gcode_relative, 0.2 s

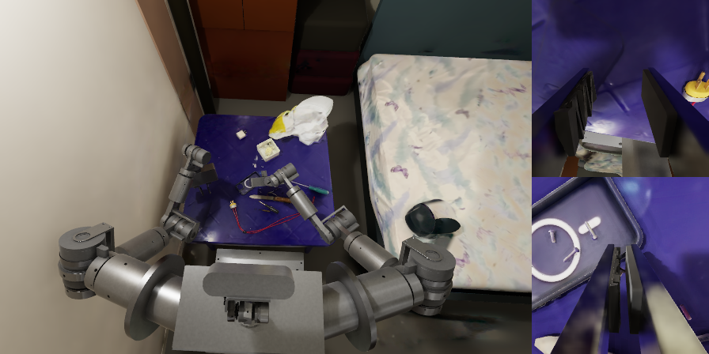R 537 8 39, 37 20 -91, 20 -97 -13, 4. L 437 293 103, -29 -11 -95, 35 -94 0, 30. Camera -28 -27 1398, 40 1 -92, 5 -100 1

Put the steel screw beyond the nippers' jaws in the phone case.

T1 G91 G1 X10.6 Y24.4 Z-0.1 A3.4 B-1.9 C6.8 S1.3
T2 G91 G1 X0.0 Y0.0 Z0.0 A0.0 B0.0 C0.0 S30.3
